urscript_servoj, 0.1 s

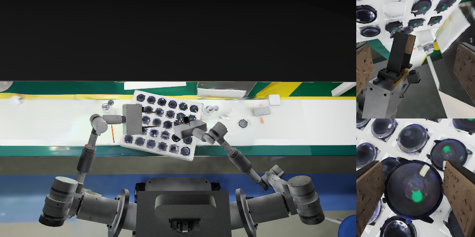R joints 120 -104 -111 -100 13 75 33, 417 -1 121, 51 42 -75, 35 -90 -27, 47. L joints 73 108 -87 -110 -51 80 -114, 411 136 197, 19 -82 -54, 95 2 31, 64. Camera 13 31 1369, 32 -2 -95, 0 -100 2
servoj([2.0928, -1.8184, -1.9445, -1.7485, 0.2337, 1.3116, 0.5739]) # right
rq_move(101) # right
servoj([1.2805, 1.8783, -1.5209, -1.9258, -0.8925, 1.4031, -1.9863]) # left
rq_move(44) # left

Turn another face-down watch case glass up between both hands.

servoj([1.9656, -1.8526, -1.8372, -1.8318, 0.3145, 1.2224, 0.7068]) # right
rq_move(142) # right
servoj([1.2697, 1.8806, -1.5087, -1.9224, -0.8828, 1.4016, -1.9972]) # left
rq_move(47) # left
